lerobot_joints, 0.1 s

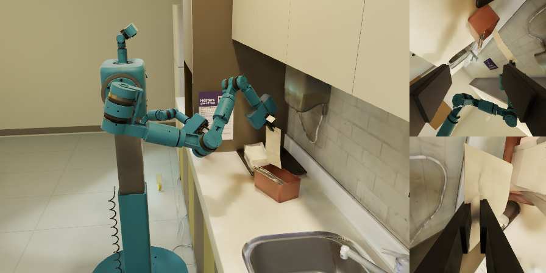R joints 162 -97 48 72 28 -95 -63, 677 -152 315, 57 22 -79, -73 -31 -61, 8. L joints 75 66 -39 -116 -25 28 -141, 408 114 191, 53 -82 -22, 71 28 64, 54. Camera 125 -1769 884, 13 93 -34, 99 -14 0
{"right_j1.pos": 162.0, "right_j2.pos": -97.3, "right_j3.pos": 47.6, "right_j4.pos": 72.0, "right_j5.pos": 28.4, "right_j6.pos": -94.6, "right_j7.pos": -62.8, "right_grip.pos": 11, "left_j1.pos": 74.8, "left_j2.pos": 66.4, "left_j3.pos": -38.7, "left_j4.pos": -115.8, "left_j5.pos": -25.5, "left_j6.pos": 28.2, "left_j7.pos": -140.8, "left_grip.pos": 75}

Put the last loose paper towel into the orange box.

{"right_j1.pos": 161.3, "right_j2.pos": -96.0, "right_j3.pos": 48.2, "right_j4.pos": 72.1, "right_j5.pos": 28.6, "right_j6.pos": -93.3, "right_j7.pos": -63.9, "right_grip.pos": 0, "left_j1.pos": 74.8, "left_j2.pos": 66.4, "left_j3.pos": -38.7, "left_j4.pos": -115.8, "left_j5.pos": -25.5, "left_j6.pos": 28.2, "left_j7.pos": -140.8, "left_grip.pos": 75}
